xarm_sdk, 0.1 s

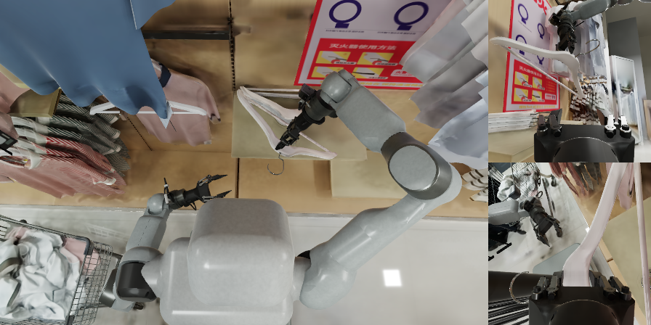R 437 -149 269, -20 47 -86, 84 -36 -40, 46. L 345 38 90, 28 -93 26, -96 -29 -3, 65. Camera -9 -47 1312, 34 2 -94, 2 -100 -1
right.set_servo_cartesian([436.9, -149.0, 268.6, -155.0, -19.0, 58.2])
right.set_gripper_position(434)
left.set_servo_cartesian([345.1, 37.8, 89.5, -6.3, -75.0, 113.2])
left.set_gripper_position(615)

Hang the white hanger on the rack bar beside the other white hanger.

right.set_servo_cartesian([424.9, -133.8, 272.4, -152.3, -23.4, 56.8])
right.set_gripper_position(9)
left.set_servo_cartesian([345.0, 37.6, 89.5, -6.2, -75.0, 113.2])
left.set_gripper_position(621)
